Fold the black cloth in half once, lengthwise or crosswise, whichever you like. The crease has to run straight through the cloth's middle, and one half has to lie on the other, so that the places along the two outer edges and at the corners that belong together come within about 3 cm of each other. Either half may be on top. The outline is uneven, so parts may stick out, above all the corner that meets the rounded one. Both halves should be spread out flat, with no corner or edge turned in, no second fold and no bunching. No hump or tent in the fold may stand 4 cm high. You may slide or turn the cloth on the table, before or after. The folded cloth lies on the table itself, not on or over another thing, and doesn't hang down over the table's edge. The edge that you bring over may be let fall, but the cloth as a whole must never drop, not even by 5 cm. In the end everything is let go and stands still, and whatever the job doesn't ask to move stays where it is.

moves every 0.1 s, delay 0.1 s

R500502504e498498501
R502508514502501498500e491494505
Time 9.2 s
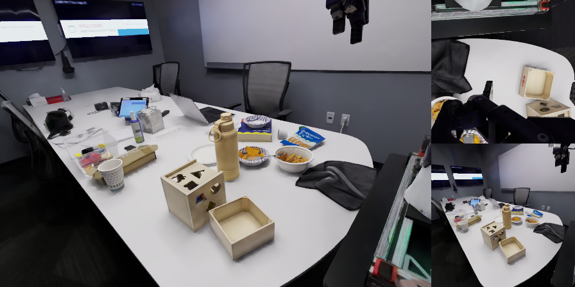C526 R571509378492593465422472444088e646439306

R505518530504503496500e482487511
R511530550506504493500e469479520
R518543567507504490500e457472531
R527555580508503487500e447468544
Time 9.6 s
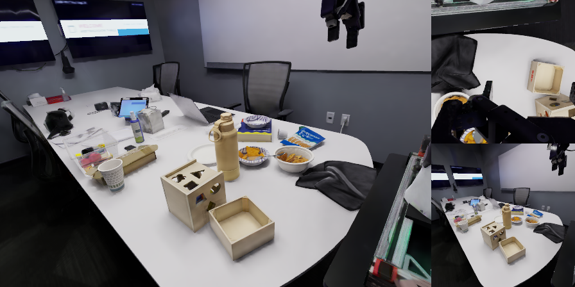C526 R572515388495595470419479446088e640436310

R536565588508502485500e439467557
R545575592507499483500e436470571
R554583591506496483500e435476584
R560590586504493483500e438485595
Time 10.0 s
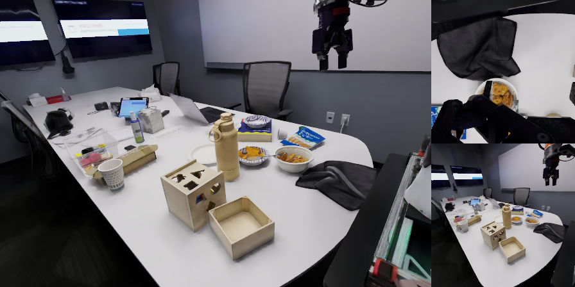C526 R584535413508598480415496447088e626429325

R564596578502490484500e444495604
R565601568500487486500e453507611
R563605555498485489500e464519613
R559608541496483493500e475530611
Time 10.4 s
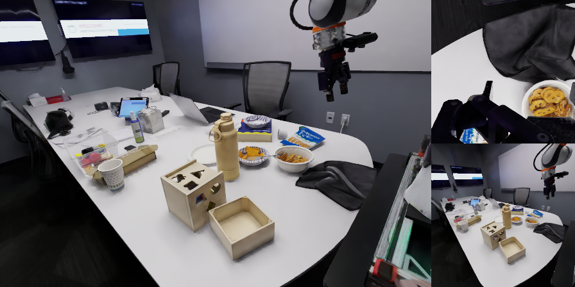C526 R604564432524596484421510439088e612428351

R553608527495483497500e486538605
R545604514494483500500e496545597
R536597504494484503500e503548585
R527586497495485505500e509547572
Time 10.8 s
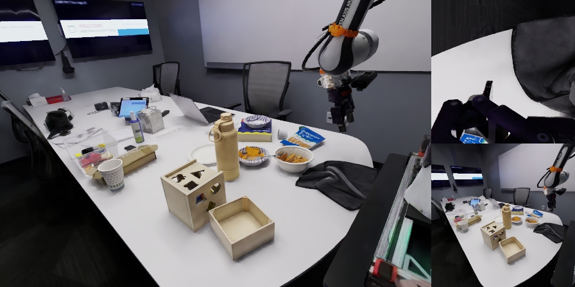C526 R619595435529594483432507427088e608437377

R518572494496487506500e511543558
R511556494497490506500e511536543
R506537498498492504500e509525528
R502520504500495503500e506515516
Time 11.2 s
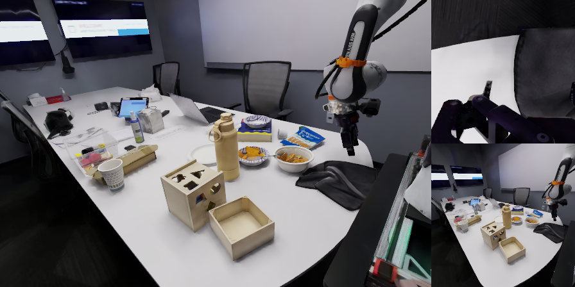C526 R625614430526594480439500421088e609447392

R500508508501496502500
R499501510502497501500
R499499509502498501500
R499499508
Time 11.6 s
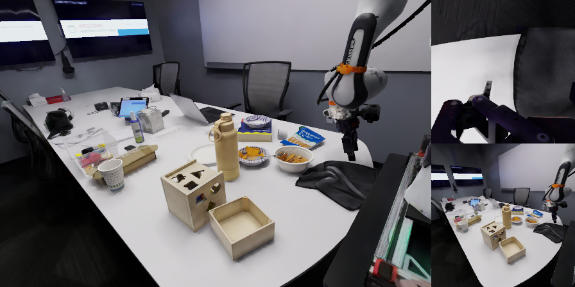C526 R625616430526595480440499420088e610450395

R499499507
R500499505
R501500503
R501500502
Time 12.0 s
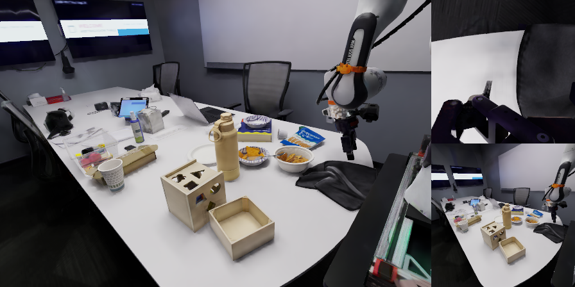C526 R624616432525595482441500419088e610450395

hold
hold
hold
hold
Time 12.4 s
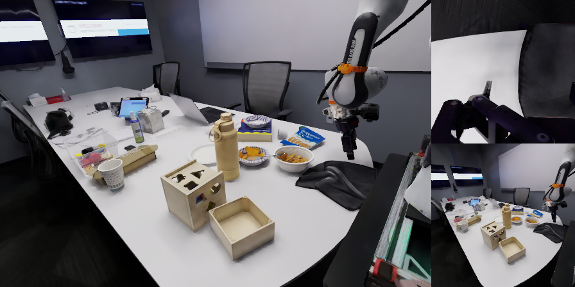C526 R624616432525595482441500419088e611450395

R500503500500500500460
R501506500500500500460
R501506500500500500460
R502509501500500500460
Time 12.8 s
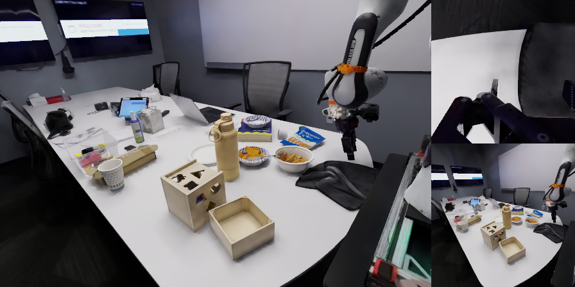C526 R624617432525595482441500419061e611451396

R503510502500500500469
R503511502500500500478
R504512502500500500487
R504512502
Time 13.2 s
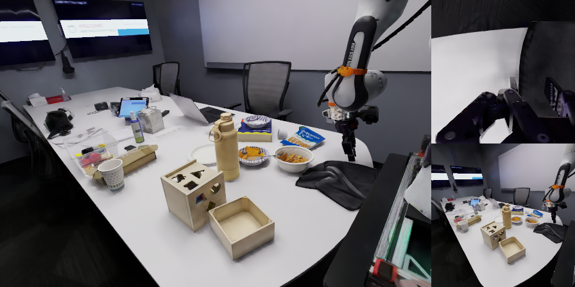C526 R624619432524595482442499419034e611452397

R504510502
R504510502
R504510502
R504510501
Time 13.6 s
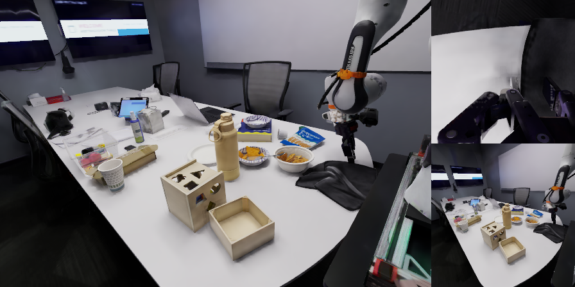C526 R624621433524595482442499419034e611455399

R504510501
R504509501
R504508501
R504508501
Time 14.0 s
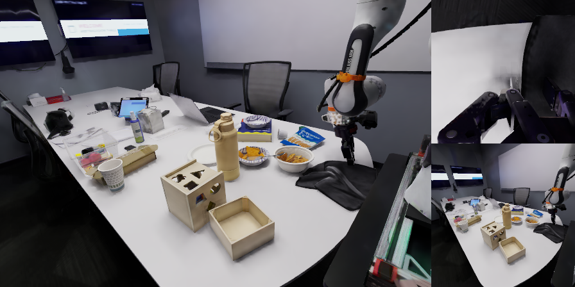C526 R624623432524595481442498418034e611456400

R504508501
R500500500500500500500
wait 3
R500500500500500500466
R500500500500500500466
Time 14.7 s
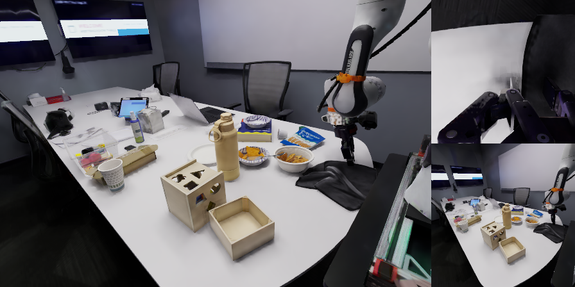C526 R624623432524595481442498418031e611456401

R500500500500500500469
R502501501500500500479
R501502498500500500488
R500502497499500500492
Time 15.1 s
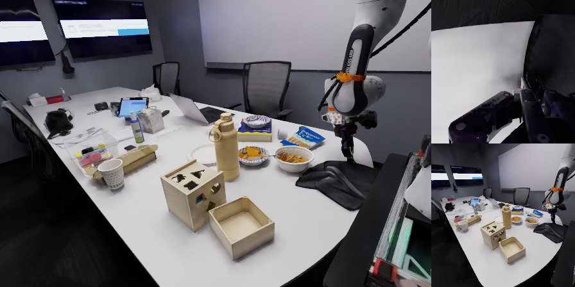C526 R624623433523596482442499418009e611456400

R500502498499500500492
R500502498500500500492
R500501498
R500501498
R500501498
R500501498
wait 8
R502492499499502498492
R504482500499503496492
R508470501498505495492
R511457501498508495492
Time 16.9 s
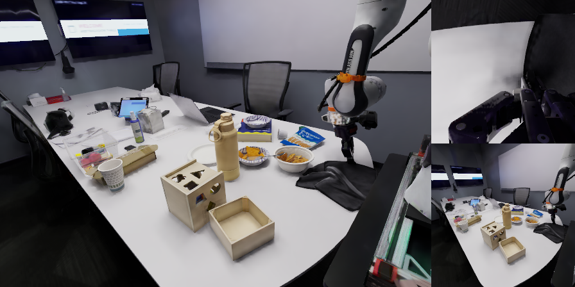C526 R625622433524595481442499419009e611454399

R514445502498510495492
R513436502498511496492
R509432499498509497492
R504432496497507498492
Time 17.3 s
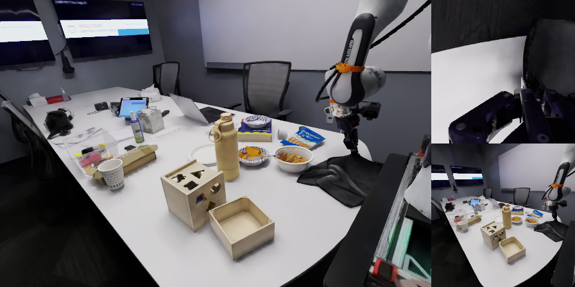C526 R629612435527594478435501424009e611449393

R494434488497506498492
R485437481497505498492
R476445472497504499492
R470452466498504499492
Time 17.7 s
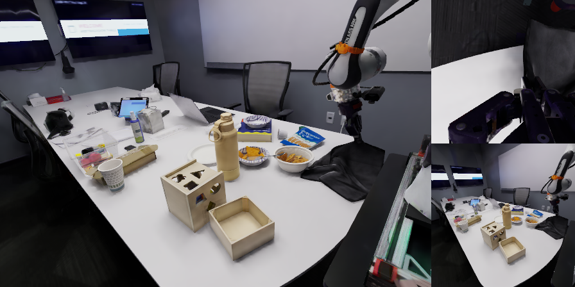C526 R627598433527593475433500426009e612440383

R470459465498504499492
R467465463499505498492
R466470462499506498492
R466474462500506498492
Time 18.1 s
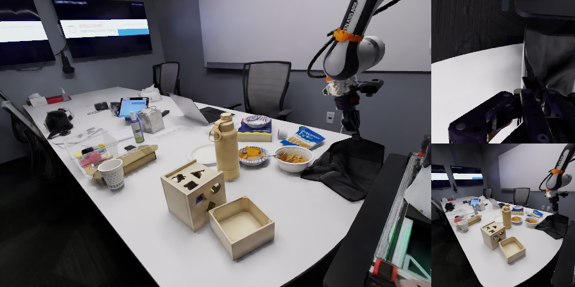C526 R618592424527593474431499427009e610435374

R465480462500506499492
R465484462500506499492
R467488463500506499492
R467495464501505499492
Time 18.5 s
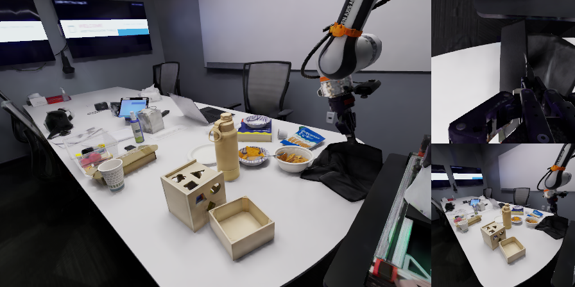C526 R606591412526592472429499430009e607432368

R467501466502505499492
R470504470503505500492
R471511472503505500492
R472517474503505501492
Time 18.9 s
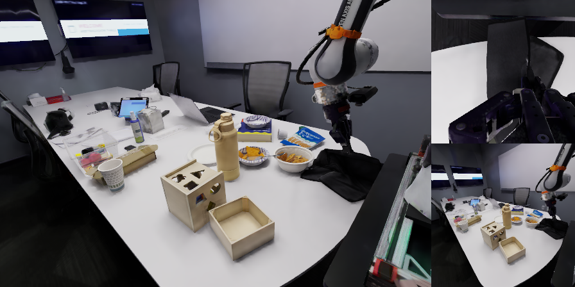C526 R598594403526593472428500431009e604432368

R475518478502505501492
R475524479502505501492
R475528481502505501492
R477528483502504500492
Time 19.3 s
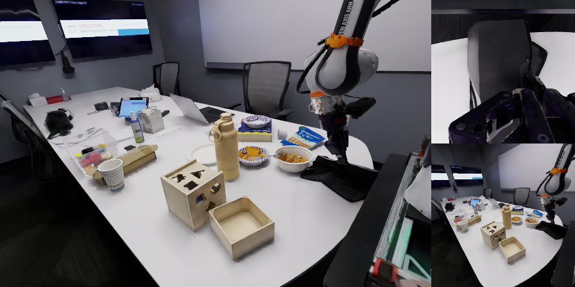C526 R592601396523593473426499433009e601434372

R479530485502503500492
R482528488502503500492
R486525492502503500492
R489521496
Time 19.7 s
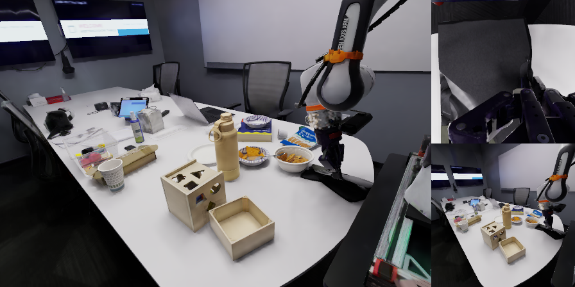C526 R586610390521594473425498434009e596440379

R492518501
R494515504
R495512506
R496510507
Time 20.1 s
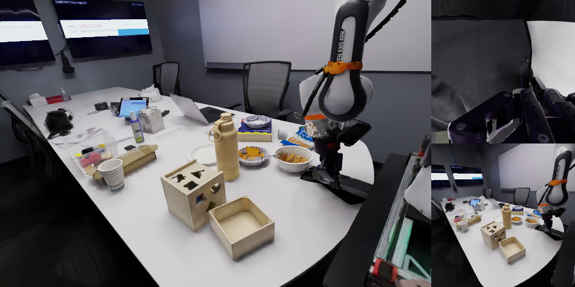C526 R584615388521594473424498435009e593444384

R496509507
R496509507
R496509507503501499492
R496506507
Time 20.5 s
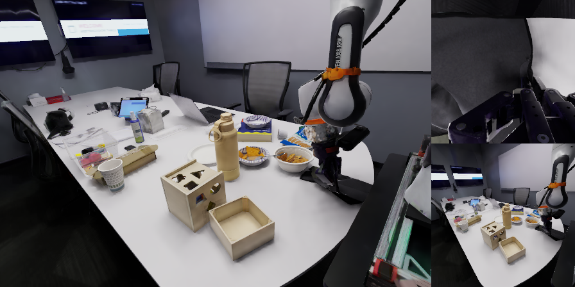C526 R584618387521594473424498435009e590447387

R497503507
R497501508
R498499509
R498498509
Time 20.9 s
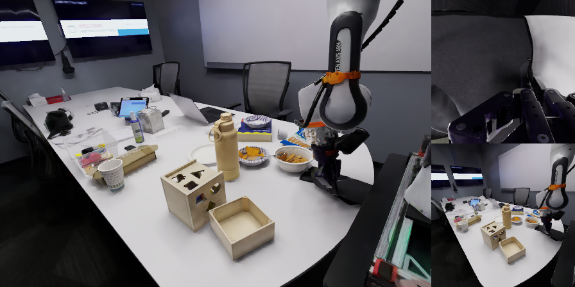C526 R583619387520594474424499435009e589448388

R499498507
R500498505
R501498502
R501498501
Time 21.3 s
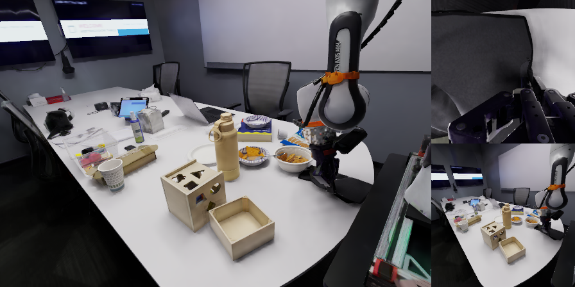C526 R583619389521595475423500436009e588448388

R501498500
R501498499
R501498499
R501498499
R502498499
R501498499
R501498500
hold
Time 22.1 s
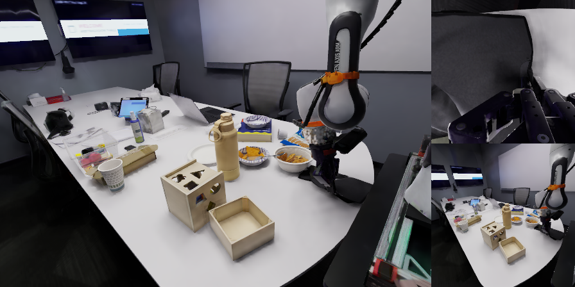C526 R583619389521594475423500436009e588448388

hold
hold
hold
hold
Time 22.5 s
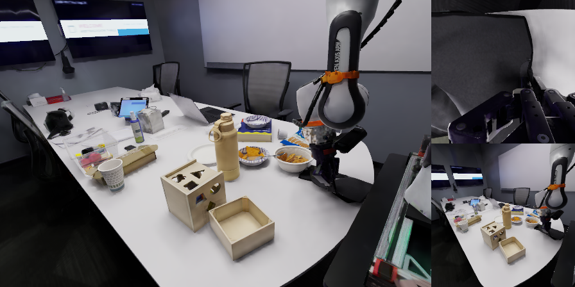C526 R583619389521594475423500436009e589448387

hold
hold
R500500499500500500537
R500500499500500500537
R500498499500500500535
